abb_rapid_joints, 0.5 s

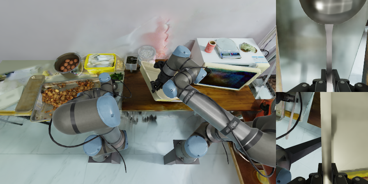R joints -49 -72 -112 -79 113 22, 318 -68 309, -14 36 -92, 32 -86 -39, 15. L joints -77 -92 -135 -41 91 9, 409 265 36, 5 0 -100, 8 -100 0, 13. Camera -142 21 1046, 52 2 -85, 2 -100 -1
T_ROB_R: MoveAbsJ [-48.7,-72.4,-111.6,-78.5,112.6,22.4], vmax, fine, tool0;
T_ROB_R: g_MoveTo 15.4;
T_ROB_L: MoveAbsJ [-76.8,-91.7,-135.4,-41.1,90.6,8.5], vmax, fine, tool0;
T_ROB_L: g_MoveTo 13.3;

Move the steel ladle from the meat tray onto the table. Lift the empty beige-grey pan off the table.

T_ROB_R: g_MoveTo 0.0;
T_ROB_L: MoveAbsJ [-76.8,-93.6,-136.2,-38.5,90.6,8.5], vmax, fine, tool0;
T_ROB_L: g_MoveTo 0.3;
